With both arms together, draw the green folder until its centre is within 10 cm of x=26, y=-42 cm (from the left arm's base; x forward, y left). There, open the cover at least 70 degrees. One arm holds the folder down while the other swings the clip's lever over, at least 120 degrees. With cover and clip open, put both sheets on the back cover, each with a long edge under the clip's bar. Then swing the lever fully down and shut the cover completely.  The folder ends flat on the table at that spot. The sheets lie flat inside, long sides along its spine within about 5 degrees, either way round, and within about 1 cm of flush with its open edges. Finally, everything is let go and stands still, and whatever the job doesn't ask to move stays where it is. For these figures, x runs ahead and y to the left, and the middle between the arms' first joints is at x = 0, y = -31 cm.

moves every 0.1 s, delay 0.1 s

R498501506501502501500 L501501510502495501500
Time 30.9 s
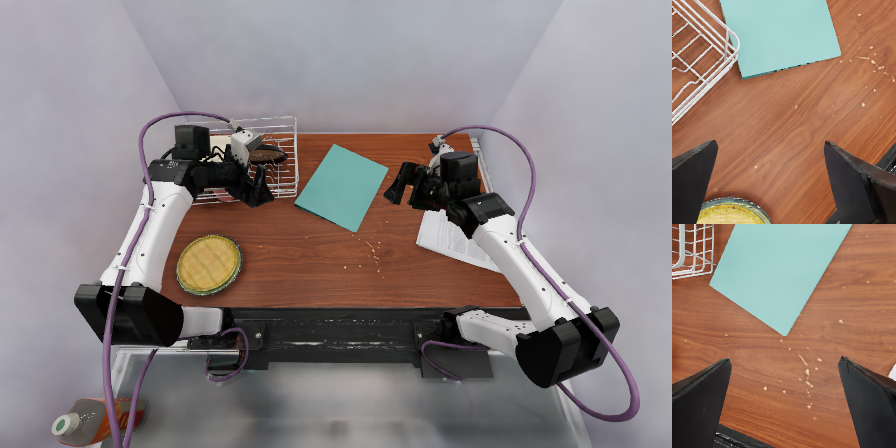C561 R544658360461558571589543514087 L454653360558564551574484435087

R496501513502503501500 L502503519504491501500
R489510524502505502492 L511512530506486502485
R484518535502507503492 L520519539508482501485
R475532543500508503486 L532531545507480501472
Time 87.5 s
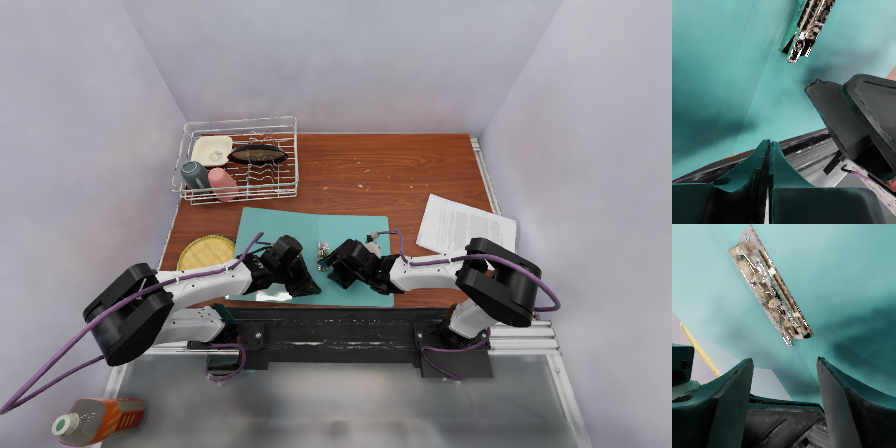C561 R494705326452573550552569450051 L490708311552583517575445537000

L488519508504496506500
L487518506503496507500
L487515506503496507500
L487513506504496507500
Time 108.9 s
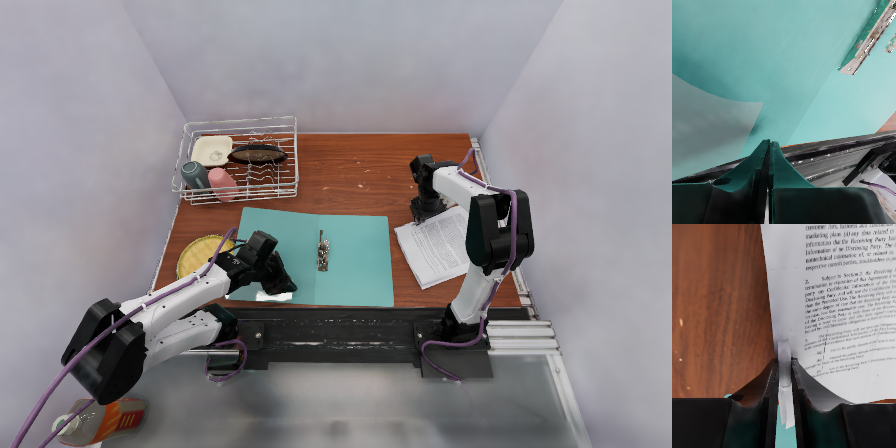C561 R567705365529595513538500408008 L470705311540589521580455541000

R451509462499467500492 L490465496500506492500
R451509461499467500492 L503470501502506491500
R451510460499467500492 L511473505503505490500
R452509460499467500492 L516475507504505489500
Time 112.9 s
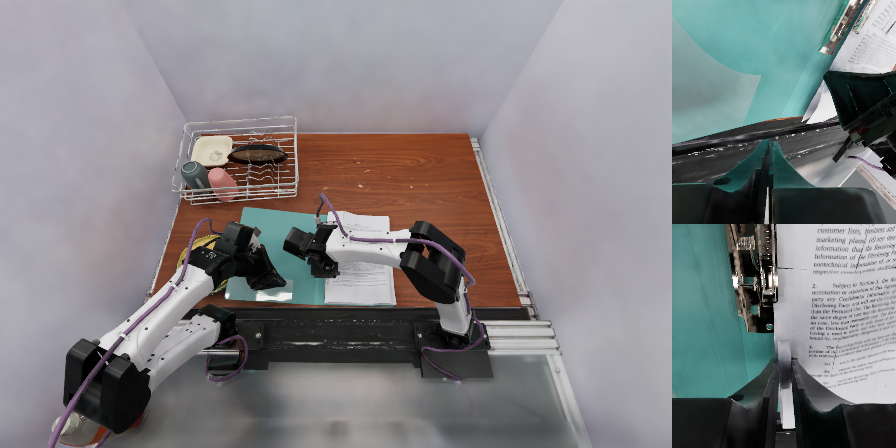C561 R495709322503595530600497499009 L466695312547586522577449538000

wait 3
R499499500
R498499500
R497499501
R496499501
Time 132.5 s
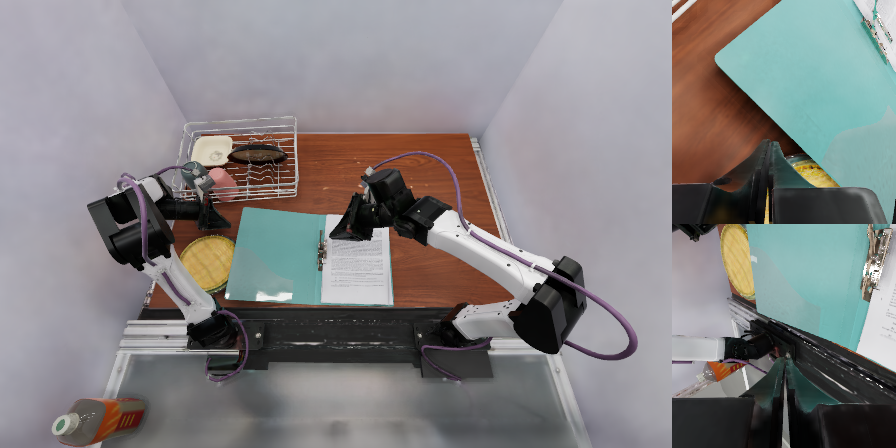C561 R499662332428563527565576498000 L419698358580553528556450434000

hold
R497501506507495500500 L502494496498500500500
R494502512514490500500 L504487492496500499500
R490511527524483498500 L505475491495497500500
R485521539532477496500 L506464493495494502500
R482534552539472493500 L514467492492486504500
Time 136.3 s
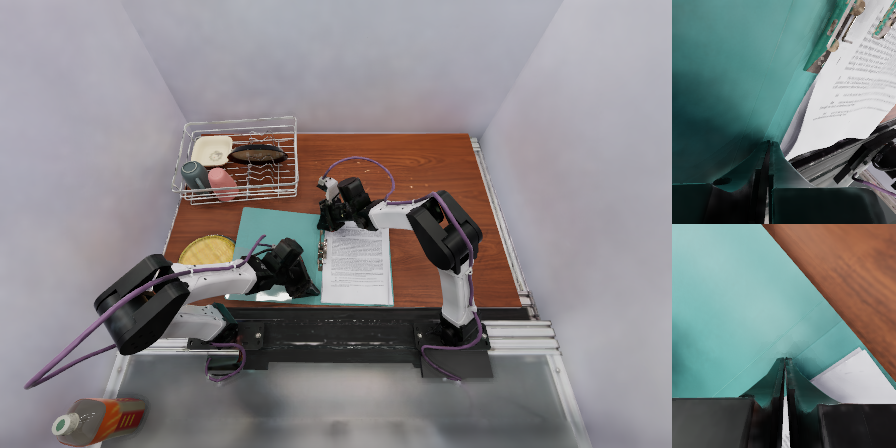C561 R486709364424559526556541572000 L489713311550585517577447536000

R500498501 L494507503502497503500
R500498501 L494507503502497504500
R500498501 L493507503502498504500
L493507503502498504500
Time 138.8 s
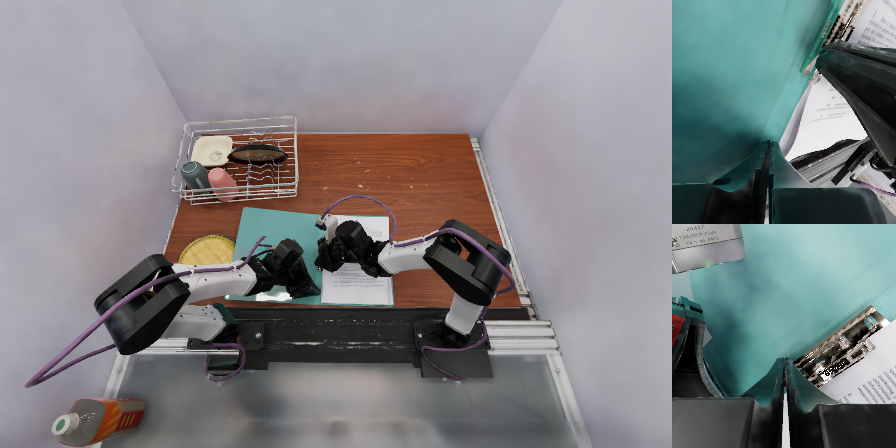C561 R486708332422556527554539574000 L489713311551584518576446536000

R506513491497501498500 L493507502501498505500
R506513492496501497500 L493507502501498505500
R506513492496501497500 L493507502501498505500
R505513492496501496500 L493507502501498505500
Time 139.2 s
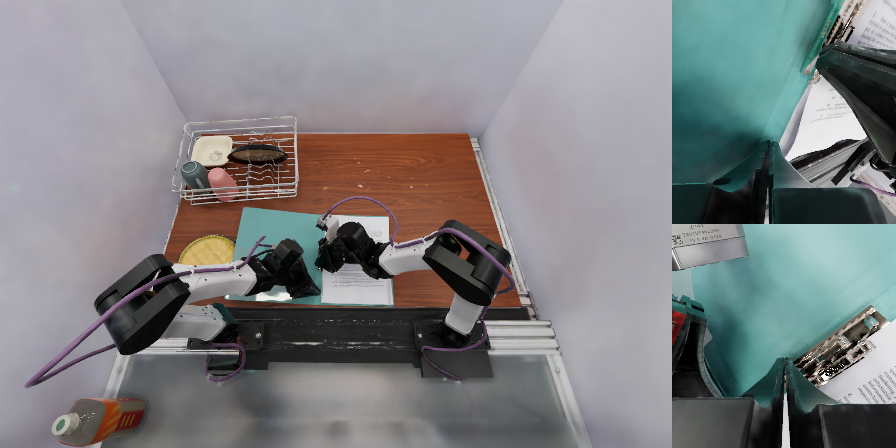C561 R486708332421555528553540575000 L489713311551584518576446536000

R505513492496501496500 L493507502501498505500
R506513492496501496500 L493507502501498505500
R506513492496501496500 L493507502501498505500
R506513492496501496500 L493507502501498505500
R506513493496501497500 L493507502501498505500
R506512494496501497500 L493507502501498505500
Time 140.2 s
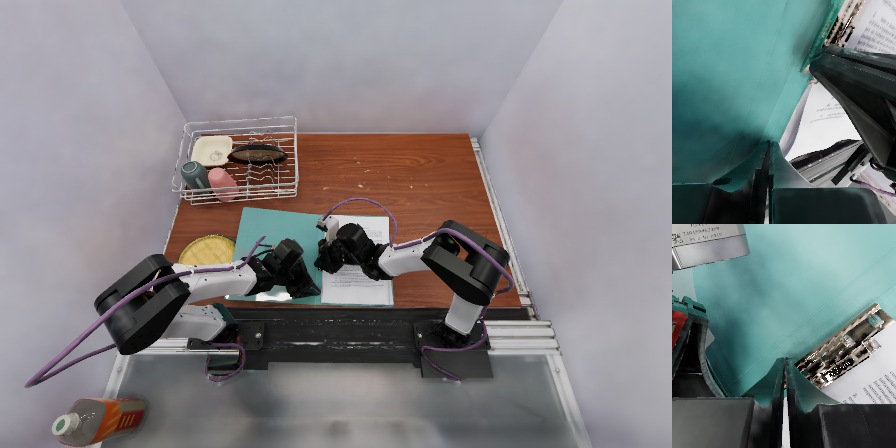C561 R486708331421554528554541574000 L489713311551584518576446536000

R507511495497500496500 L493507502501498505500
R507511495497500496500 L493507502501498505500
R506509495498500496500 L493507502501498505500
R506509496498500496500 L493507502501498505500
R506509496498500496500 L493507502501498505500
R506509496498500496500 L493507502501498505500
R506509496498500496500 L493507502501498505500
R506509496498500496500 L493507502501498504500
R506509496498500496500 L493507502501498505500
R506509496498500496500 L493507502501498505500
R506509496498500496500 L493507502501498505500
R506509496498500496500 L493507502501498505500
R503504498499500497500 L493507502501498504500
R500500500499500498500 L493507502501498504500
R497493502500499499500 L493506503502498504500
R494487504 L493504504502498504500
R504481498496499495500 L494494509505497501500
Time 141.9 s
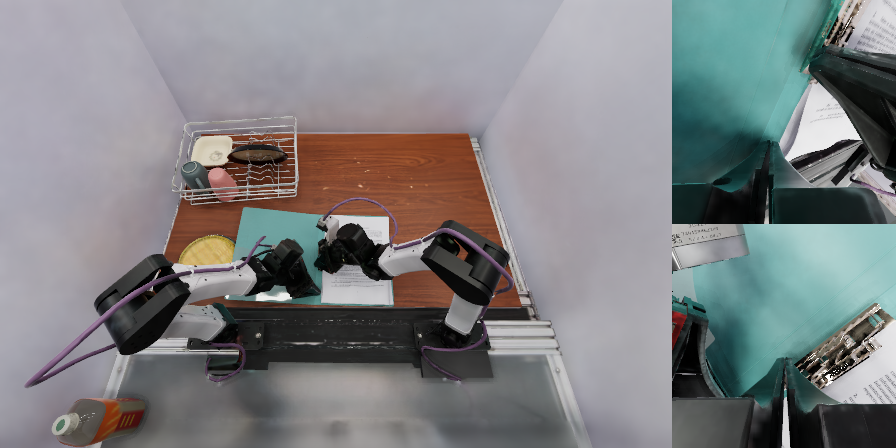C561 R486709331421555528554541573000 L489713311551584518576446536000

R514476493492500492500 L496484515509495497500
R522462490486505494500 L495474516511495495500
R524449493482510499500 L496465515511497492500
R515439502480518507500 L484465504505501495500
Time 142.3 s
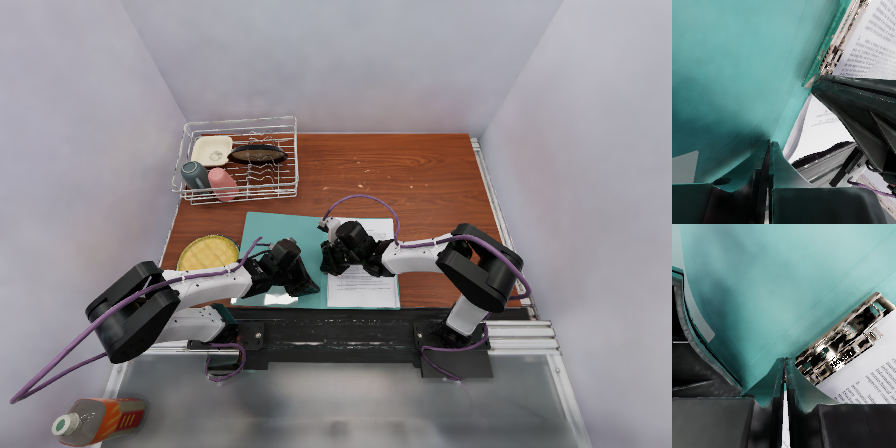C561 R492708326429567522561542567000 L488709313552582525574442534000

R503429511480523516500 L471471492500505499500
R493422517482526521500 L461467486500511499500
R489418520483526524500 L459459484502516497500
R489418520484526523500 L461455500513523494500
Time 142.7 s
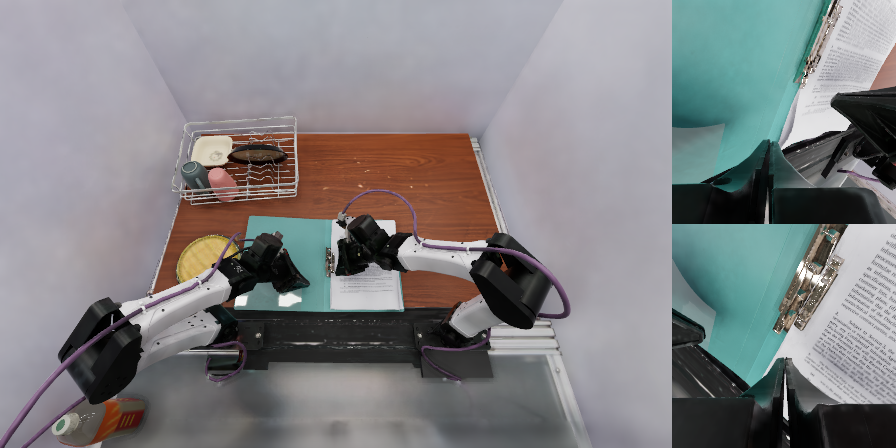C561 R503703322438577517576553538000 L480701314554579529572439533000

R491419519484526523500 L465454513523529493500
R492416519486524521500 L463466524530535495500
R492413520488523520500 L461473530534538496500
R483405527497516520500 L456479536536540497500
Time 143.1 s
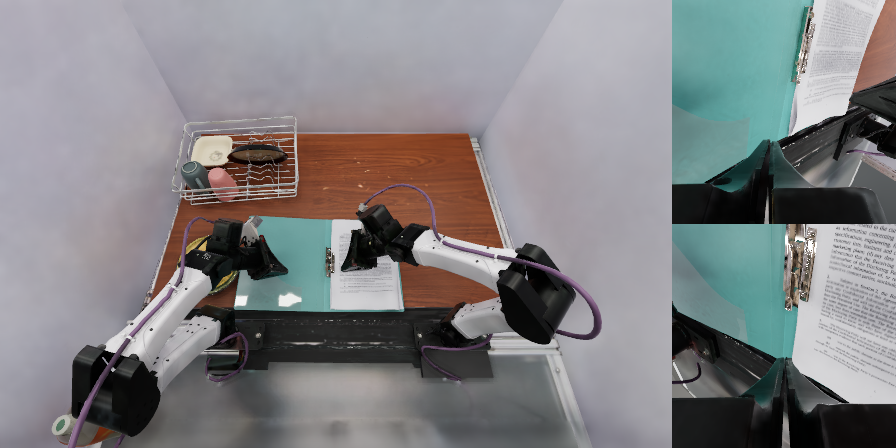C561 R507693322440578516579561503000 L465691321560572533573433513000

R475400531505510519500 L452480540537541497500
R471406532512504520500 L448477543538540497500
R470415531516501520500 L443474547539539496500
R477435525515500517500 L439474551538537496500
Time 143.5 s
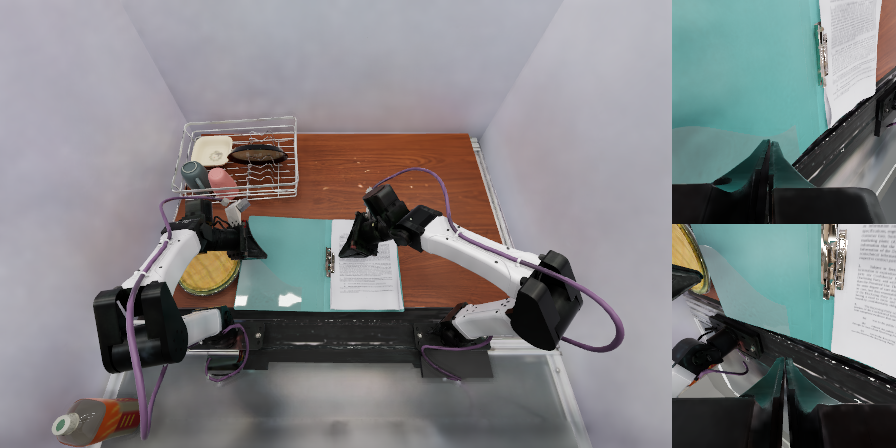C561 R505677327438576519576565491000 L450691332568567529573435480000

R481446520513500516500 L436475553537535495500
R482450520513500515500 L438484554534530496500
R482451520513500515500 L440492554531525497500
R481450521514500516500 L455508542523516497500
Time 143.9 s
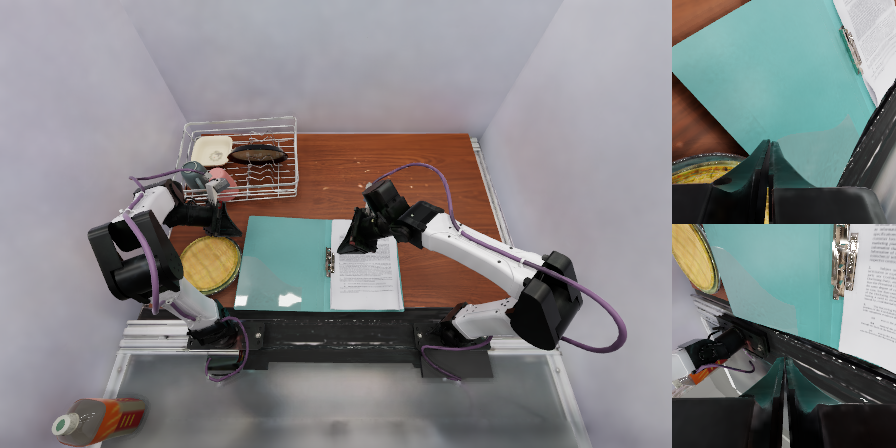C561 R504674327437576519575565490000 L429690350574561526564446446000

R481450521514500516500 L473520528515508496500
R481452520514500516500 L491516512508503494500
R484458517512500514500 L496510508504499493500
R489469513510500511500 L496498509505498494500
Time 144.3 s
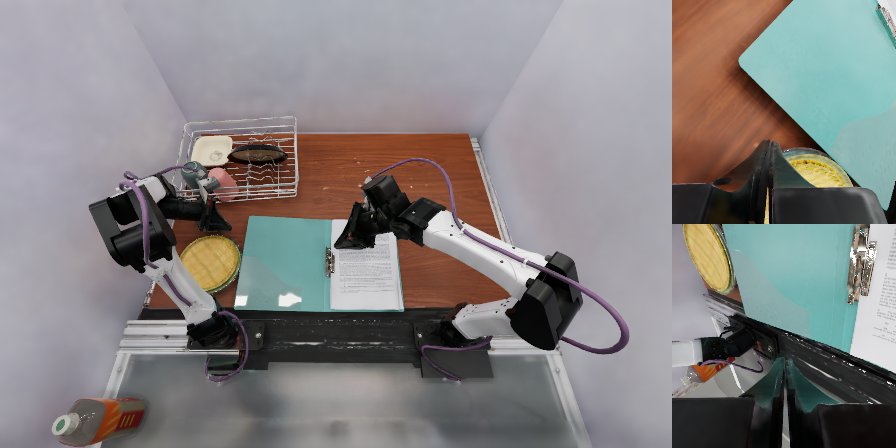C561 R501669330433571522571570493000 L419700356577559523557450435000

R492479509507500507500 L497490509506497495500
R495490506505500504500 L499487509506497495500
R497497504 L499486509506497495500
R499500502 L499486508506498495500
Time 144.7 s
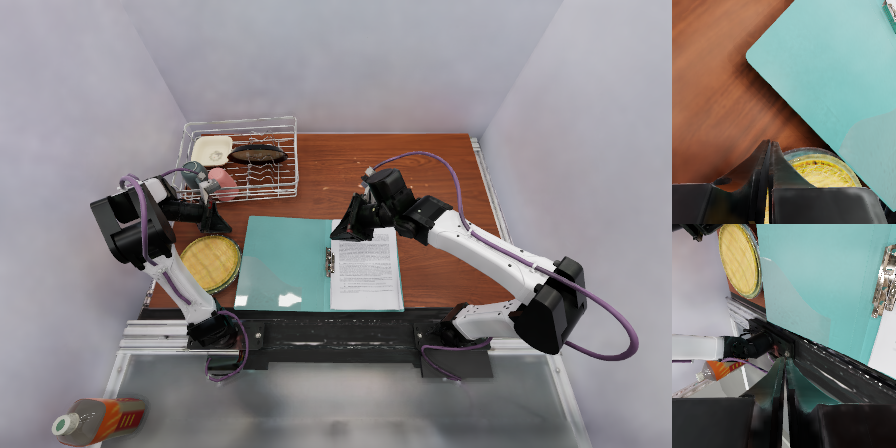C561 R499662332428564527566575498000 L419702357578559523557450435000

R500502500 L500486507505498494500
R501503499 L500487507505498495500
R501504499 L501489505503498496500
R501504499 L503493501501499497500
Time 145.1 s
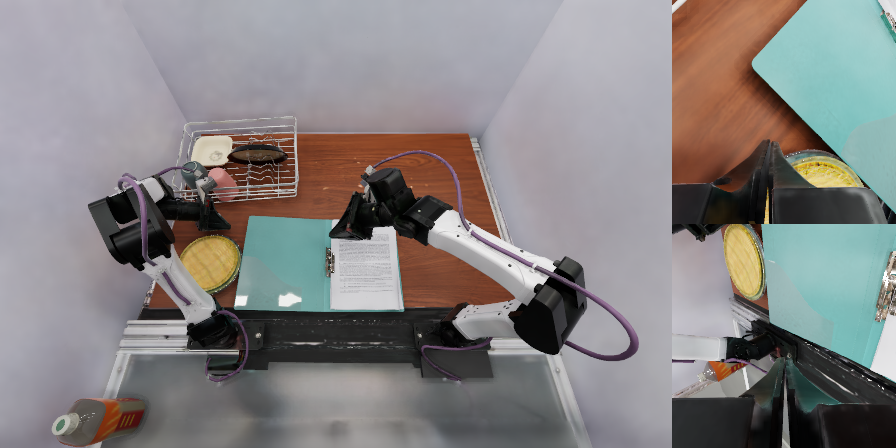C561 R499661333427562528565576499000 L418700358579556527557451434000

R501504499 L502496499
R501504499 L501497499
R502504500
R502504500
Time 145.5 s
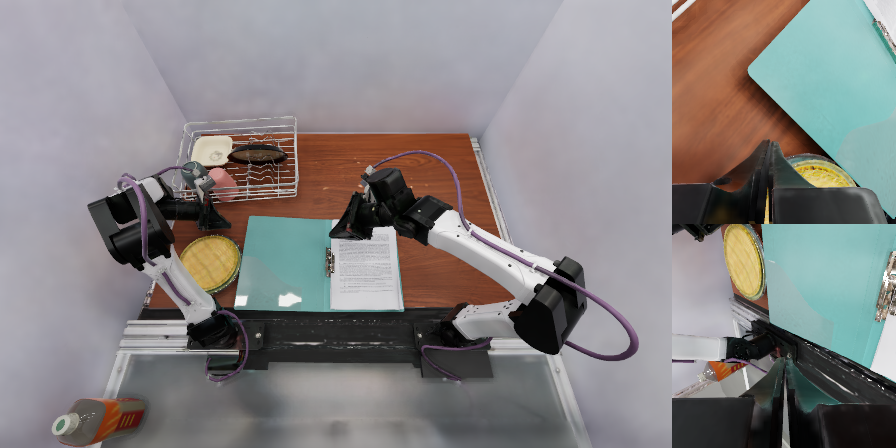C561 R499661333427562528565576499000 L419699358580553528556450434000

R502504500
R501504499
R501503499 L499506507504500502500
R501503500 L499513514507499504500
R502503500 L505523517509500505500
R501503500 L512531516509500504500
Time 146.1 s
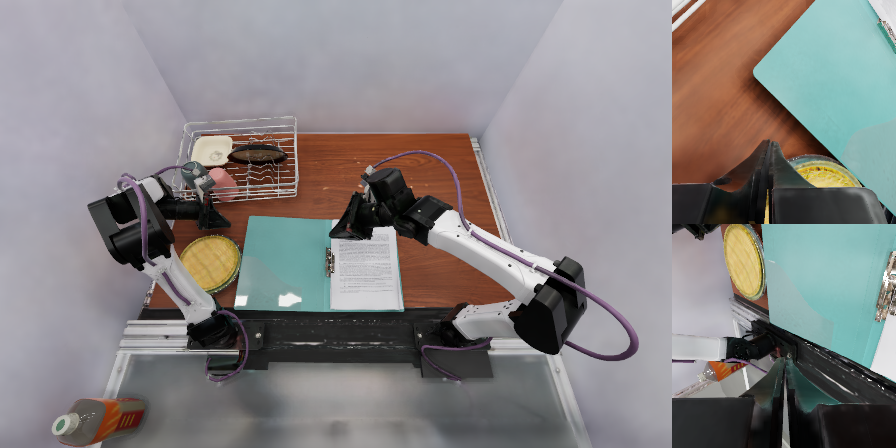C561 R499661333427562528565576499000 L418700360579554530557454432000

R506504495498499499500 L519533507505501502500
R511504490 L522530503503502501500
R517504486 L517520500501501500500
R521502483 L513514497499501499500
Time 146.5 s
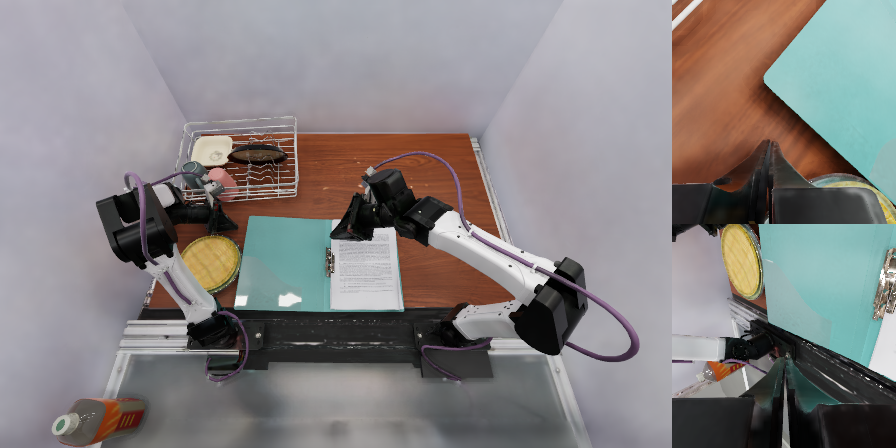C561 R500662332428563527565576498000 L422707361578555531557458429000

R516498487 L509509497
R510499491500498500500 L508507497
R504501494 L508507497498500498500
R502504494499497499500 L508507497498500498500
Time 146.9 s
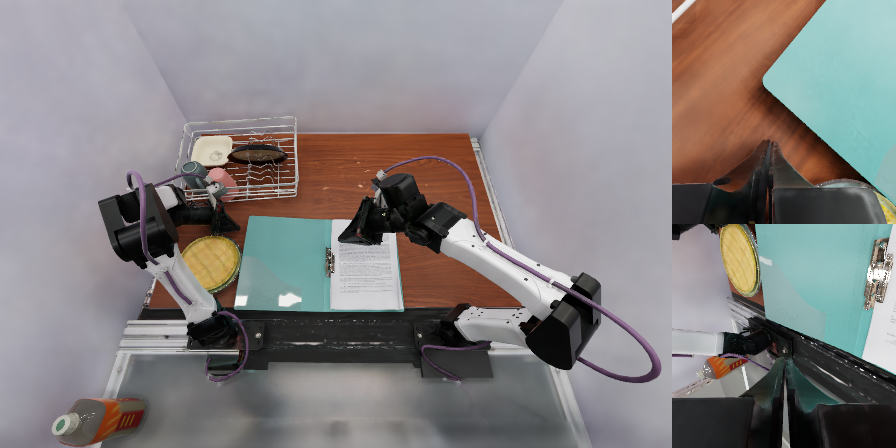C561 R504661330428563529565576498000 L423709361578555531557459429000

R501504495499497499500 L511506501498499498500
R501504495 L513505506499497499500
R501503495 L518504505
R501503495 L522502503499498500500
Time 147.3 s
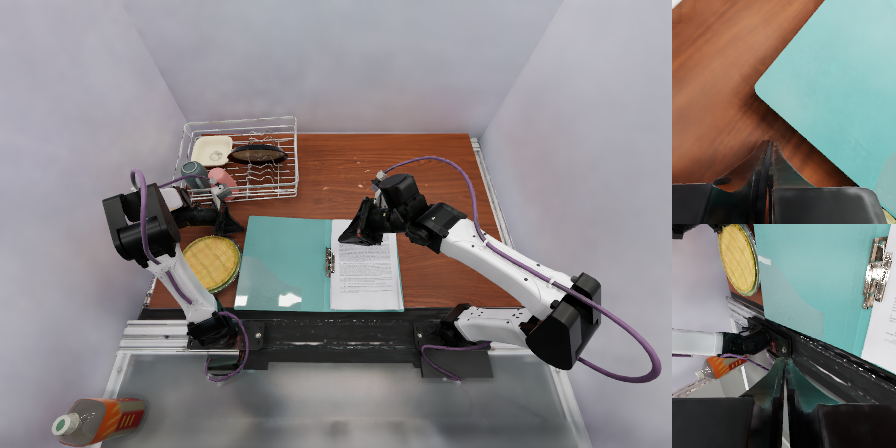C561 R505662329428563529565576498000 L426710361579554530557456430000

R501502497 L519493499498499500500
R500501498 L515488496497500502500
L509479495496499501500
L505472495495497501500
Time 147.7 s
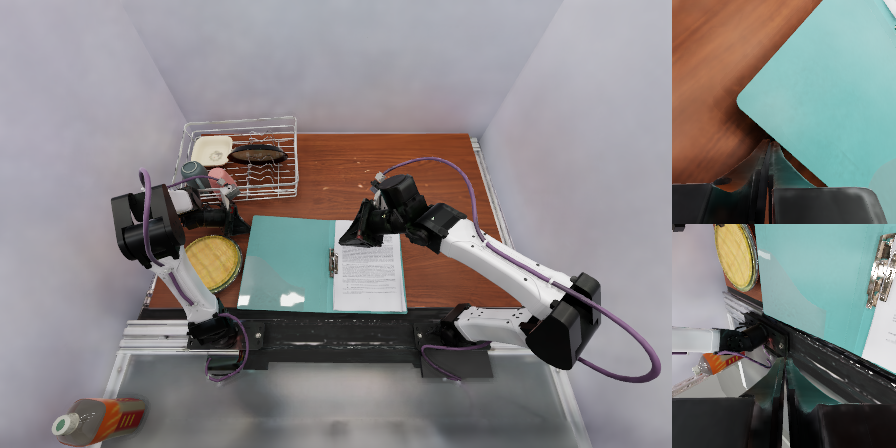C561 R505662328428564527566575499000 L433710361580552529555453431000

L505464495493495500500
L507460495491494499500
L513450494488489497500
L517442493487485496500
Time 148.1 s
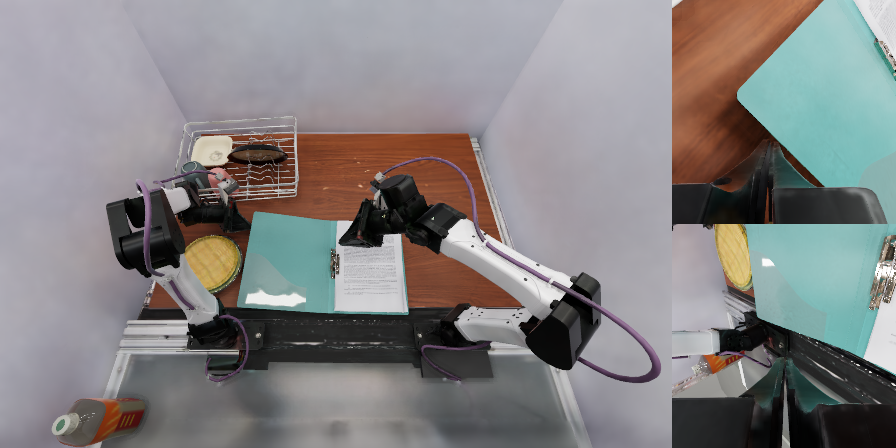C561 R505662328428564526566575499000 L435701359580552530557449436000

L525433491489483496500
L533430488490482496500
L542435486491480496500
L546441490492479496500
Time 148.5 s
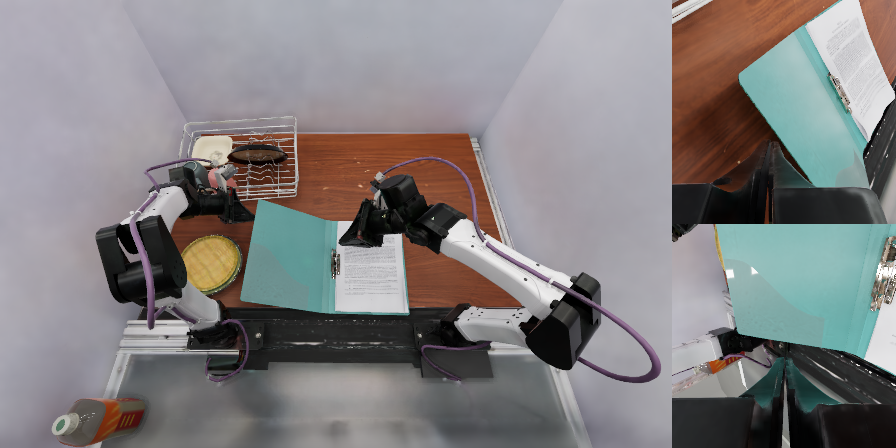C561 R505662328428564526566575499000 L444681356578551536562442448000

L550450492494477497500
L552455497496476497500
L552465498498478498500
L551472499500479498500
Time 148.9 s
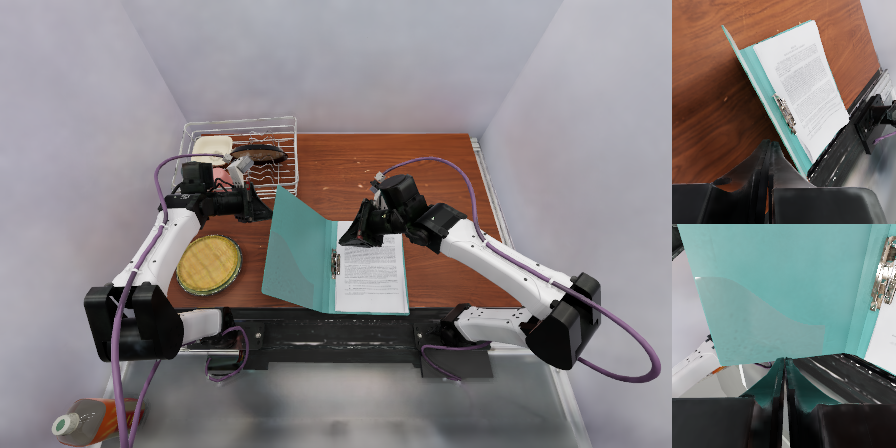C561 R505662328428564526566575499000 L464665348576550542565437458000

L543480505502482499500
L536485511504485500500
L537486518506487500500
L542486521508489500500
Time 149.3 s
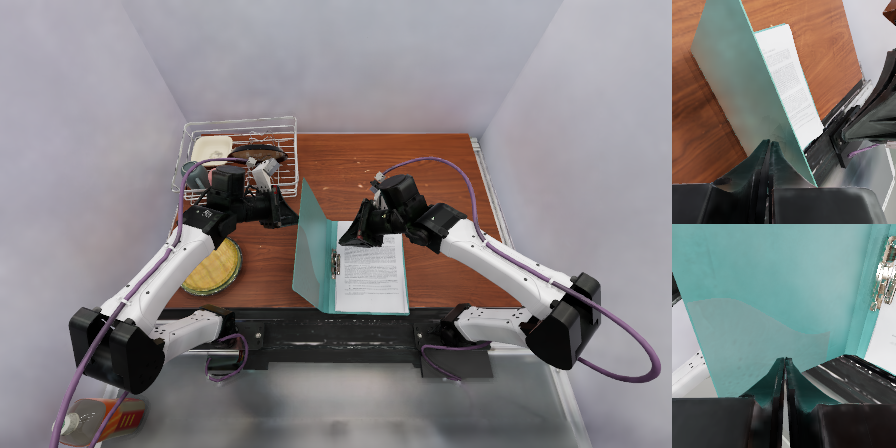C561 R505662328428564526566575499000 L481661343575551543566434463000

L544488521508492500500
L541488521508494500500
L528484522509494499500
L519481520510495498500
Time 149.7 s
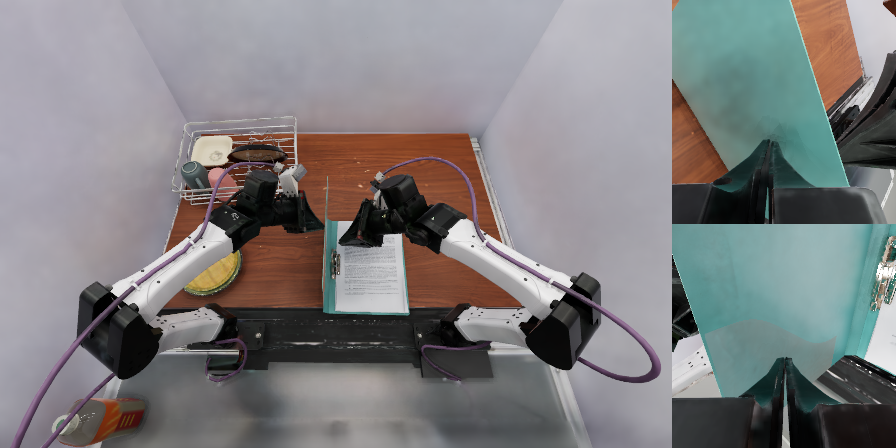C561 R505662328428564526566575499000 L494664340574555540567435464000

L510479521511494497500
L506479521511494497500
L504479522510494497500
L503480522510494498500
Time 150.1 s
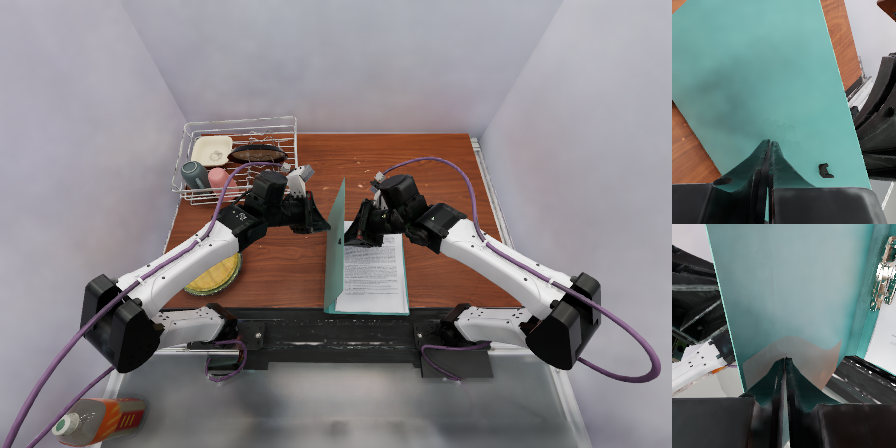C561 R505662328428564526566575499000 L497664340574554540567436463000

L503480521510494498500
L503480521510494498500
L502482518509495498500
L501487513506496498500
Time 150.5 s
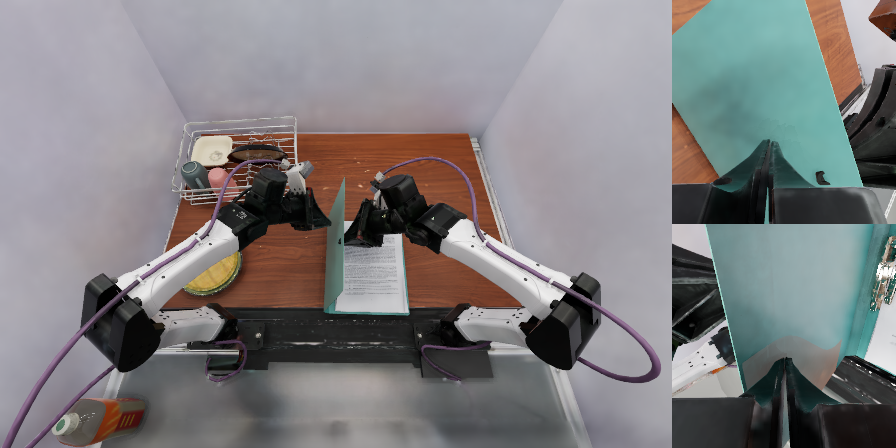C561 R505662328428564526566575499000 L498661343573552544568437462000

L500494508503498499500
L500499503
hold
hold
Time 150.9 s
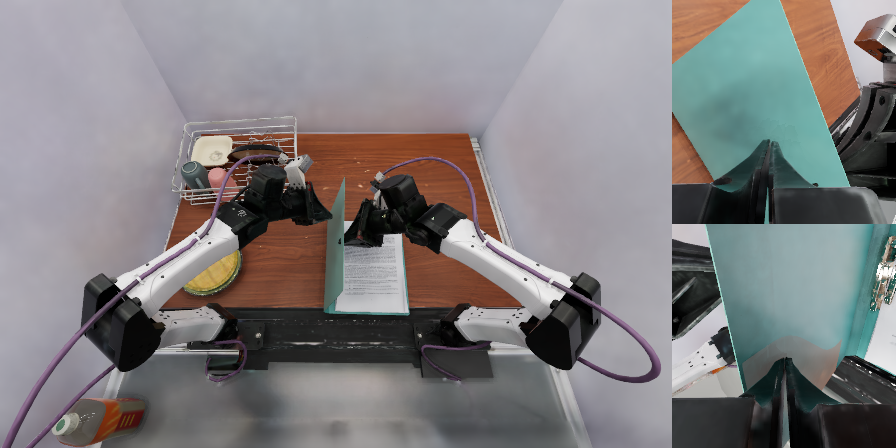C561 R505662328428564526566575499000 L498659346573549548568438461000

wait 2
R506501496500498500500 L494502494499503500500
R512502492500495500500 L489504488498506501500
R529507489501492501500 L473506480497509501500
R542509484501489501500 L456508473497511502500
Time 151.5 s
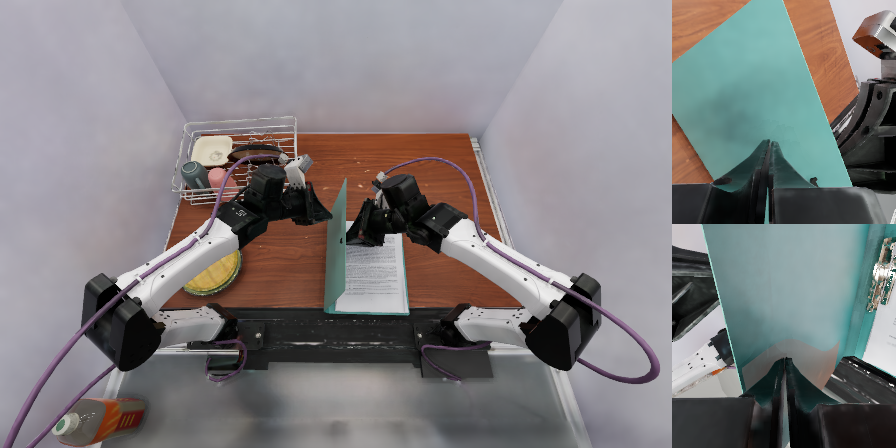C561 R507663329428564527566575498000 L498659345574549547567437460000

R555515483503489502500 L438508470498509501500
R559520483505488502500 L430511467497509501500
R558531486506488502500 L437513472496506501514
R555538489507489502500 L447514477496505501509
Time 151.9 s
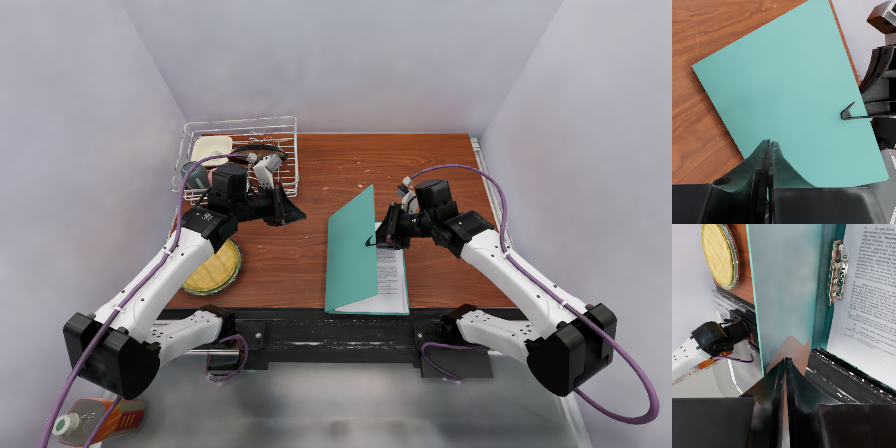C561 R525668329427563528565576500000 L479656344574546549566438459000

R548546493507490502500 L467516477495505501523
R544550495508491502500 L479516477495505501513
R535551497507492502500 L486514475495506500532
R528552501507493502500 L487513475495506500522
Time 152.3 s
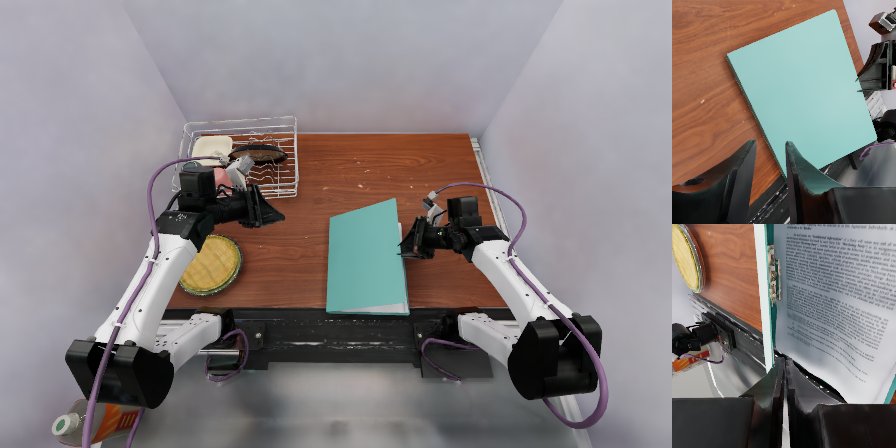C561 R543684330429564530567574500000 L466656342572547550568438460026

R518547501506494502500 L486513476495505499536
R512541502506495503500 L487512476495505499522
R505533497505494504500 L489510478496505499531
R501528493503493504500 L490508479496504499517
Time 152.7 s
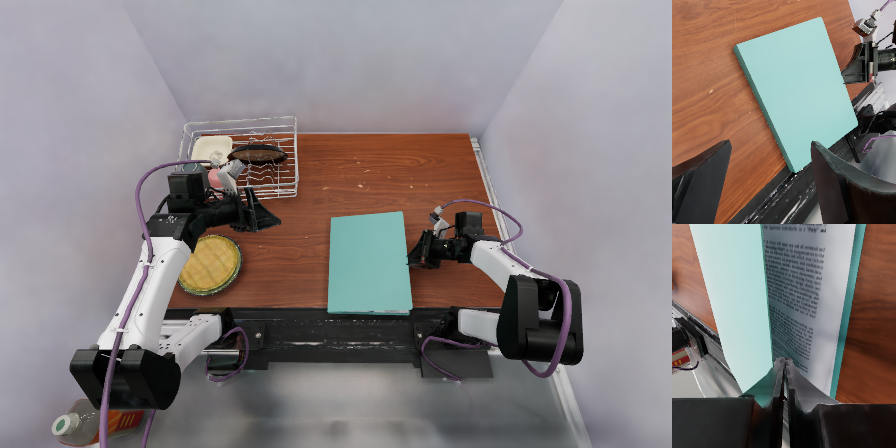C561 R552702329430565530568573498000 L461657340572548550569439461067

R504517486500492505500 L493507483497504498517
R507508481499491505500 L496505485497503498506
R514497479497493507500 L499504487498503498500
R516490477495493508500 L502503488498503498500
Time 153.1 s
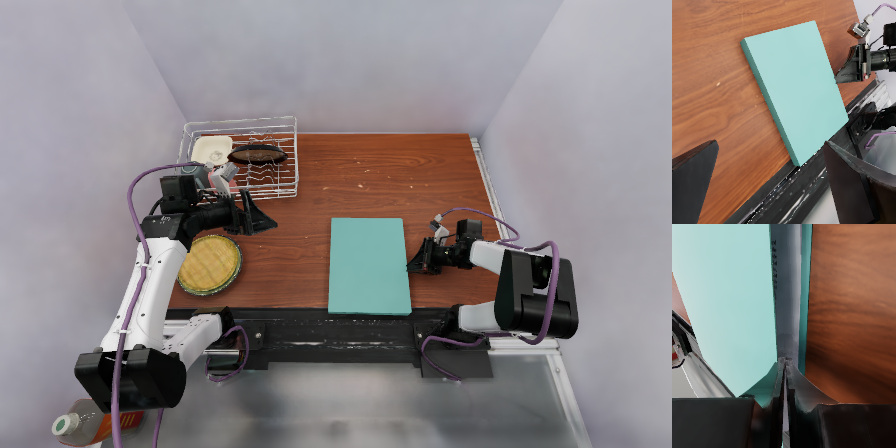C561 R556709327430566527568573498000 L458658339571549550569439462086

R517475482494495507514 L502503488498503498500
R518461489495496506506 L502503488497503498500
R516457493497497502512 L502504488497503498500
R515458493497498498500 L502504488497503498500
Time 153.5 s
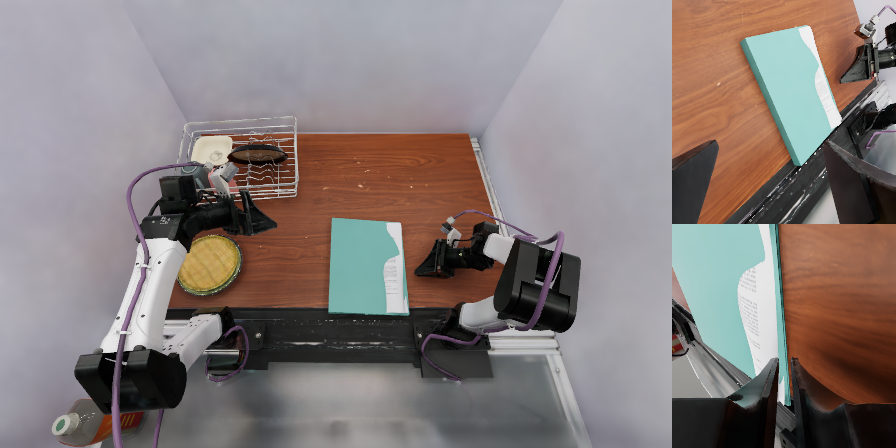C561 R564706325429566525567574495008 L458658339571549550569439461086

R514459489496497493527 L502503490498503498500
R515458487494497489521 L502503492498502498500
R518456488495497487536 L502504495
R519456487495497486522 L501505497
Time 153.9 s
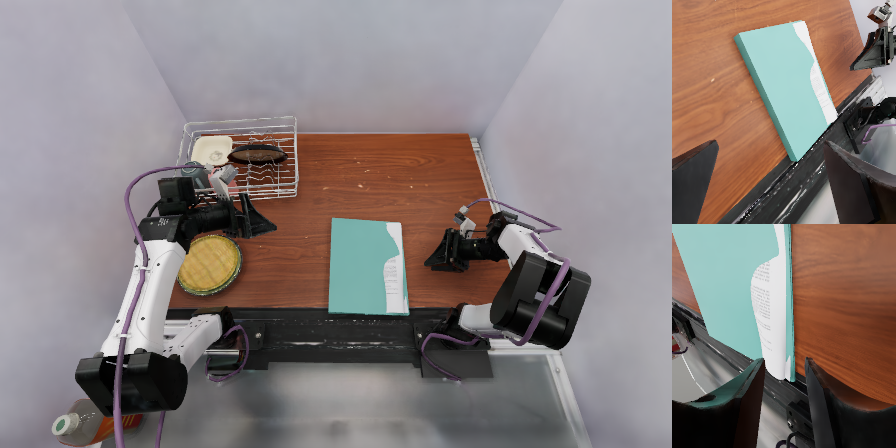C561 R569696326434571526572569495032 L458657337573548549568438460086

R520457488496498486535 L500505498
R519457489496498486521 L500503500
R516462492498498489526
R512467495499498491512
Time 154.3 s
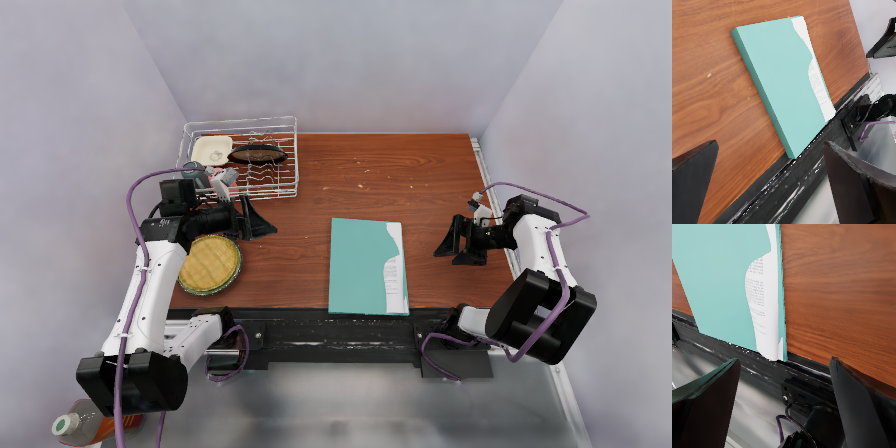C561 R576684327446580527582557496072 L459659336574548547567437461086

R506477495500498495510
R502483496501498497500
R499488496
R499490496
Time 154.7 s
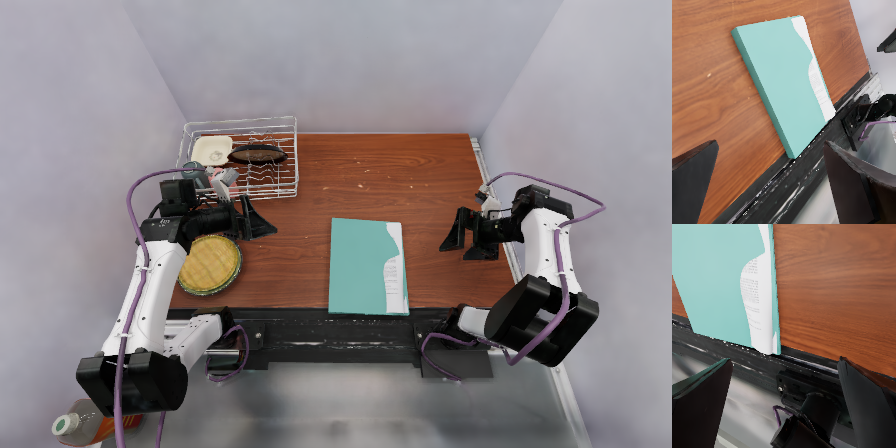C561 R580678328452584528586550496085 L459659336574548547567436461086

R498490496
R498490496
R498490496
R498490496
R498492497
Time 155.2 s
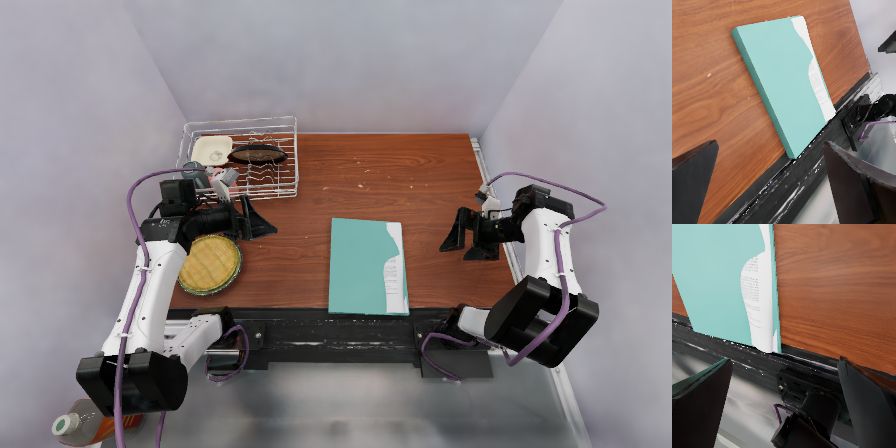C561 R580677328453584527587550497085 L459659336574548547567437461086

R498495497
R499499498
R499500499
hold
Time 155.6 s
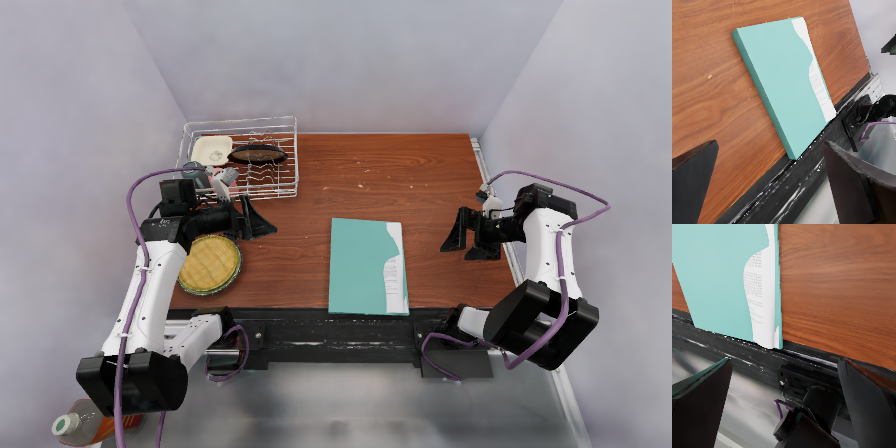C561 R580675327452584527587550498085 L459659336574548548567437460086

hold
hold
hold
hold
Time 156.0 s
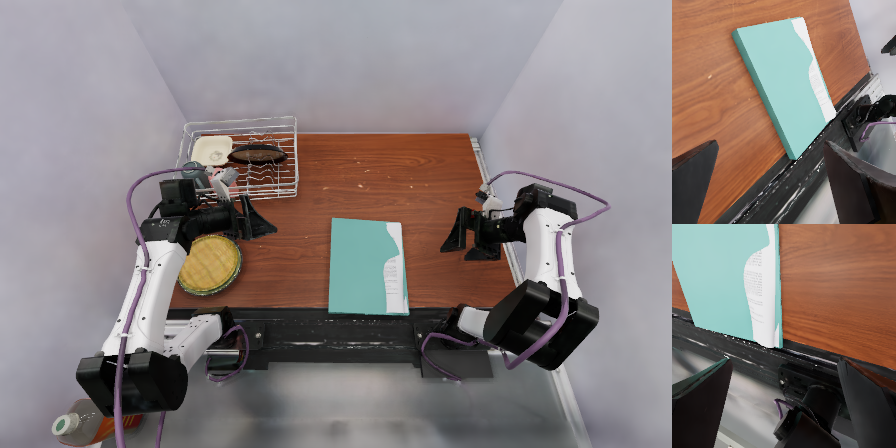C561 R579675327452584527587550498085 L459659336574548548567437461086

hold
hold
hold
hold
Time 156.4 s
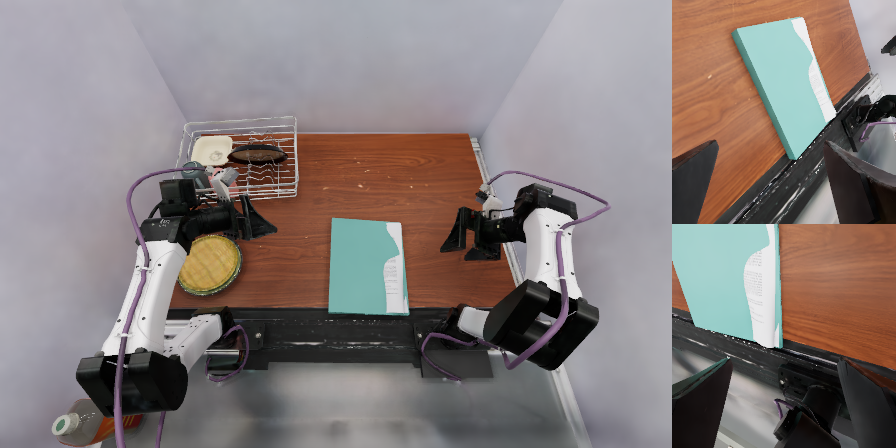C561 R579675327452584527587550498085 L459659336574548548567437461086

hold
hold
hold
hold
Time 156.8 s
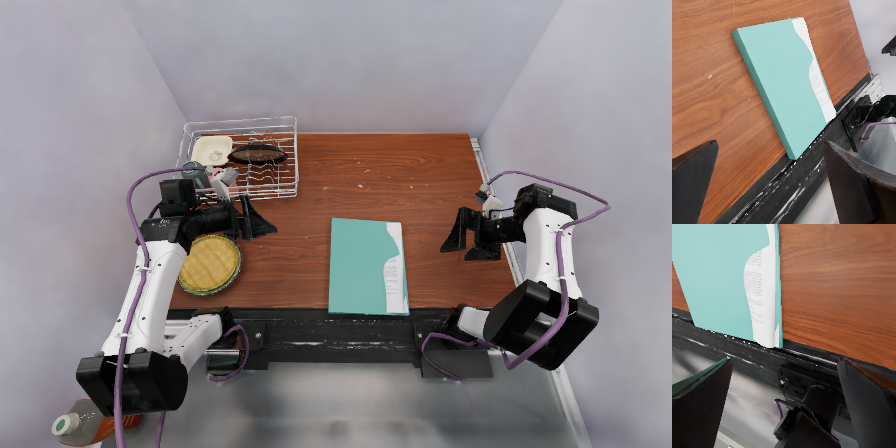C561 R579675327452584527587550498085 L458659336574548548567437461086

done
